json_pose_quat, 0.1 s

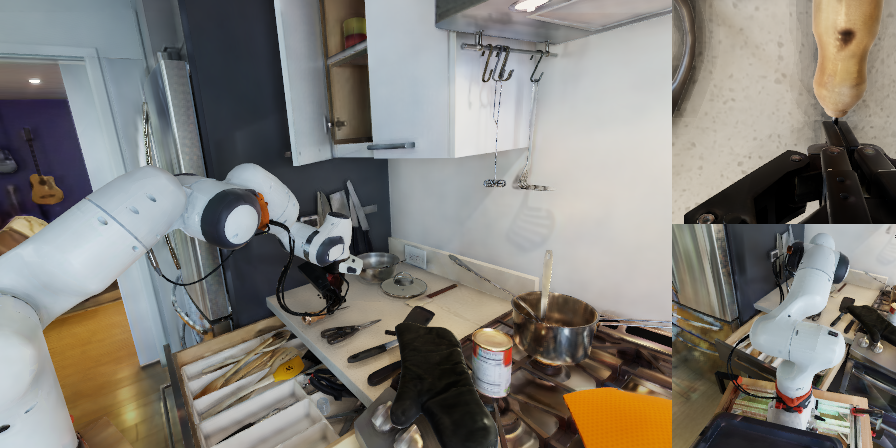R 747 95 19, 1 22 -98, 33 92 21, 3. Camera -3 -570 566, 75 61 -24, 61 -79 -9
{"arm": {"position": [0.747, 0.095, 0.019], "rotation": [0.014, -0.167, -0.980, -0.110], "gripper": 0.003}}

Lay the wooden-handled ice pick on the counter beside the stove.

{"arm": {"position": [0.751, 0.094, 0.019], "rotation": [0.009, -0.171, -0.979, -0.108], "gripper": 0.000}}
